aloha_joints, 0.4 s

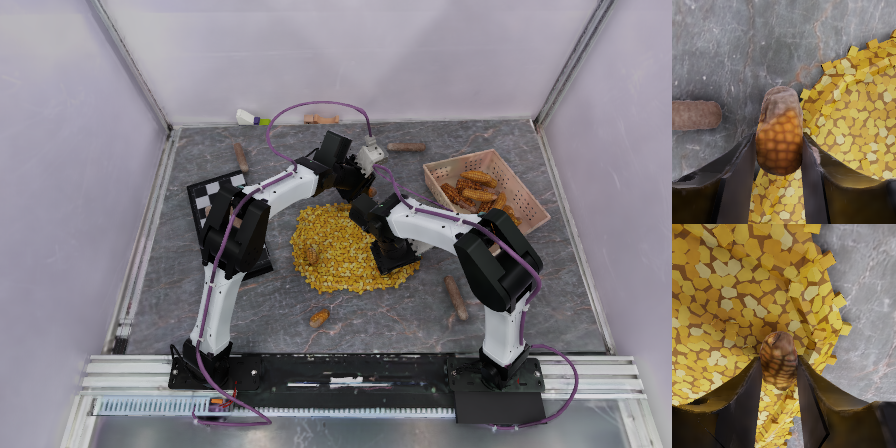R joints 42 110 73 -59 13 115, 249 -82 31, 8 -22 -97, -95 -32 0, 25. L joints -31 129 97 -16 23 21, 449 -32 60, 32 -66 -68, -88 -47 4, 28. Camera -153 0 959, 49 4 -87, 1 -100 -4
[-0.546, 2.256, 1.697, -0.285, 0.402, 0.369, 0.34, 0.739, 1.926, 1.278, -1.024, 0.223, 2.008, 0.29]

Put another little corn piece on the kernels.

[-0.424, 2.073, 1.473, -0.277, 0.676, 0.675, 0.16, 0.739, 1.926, 1.278, -1.024, 0.223, 2.008, 0.11]
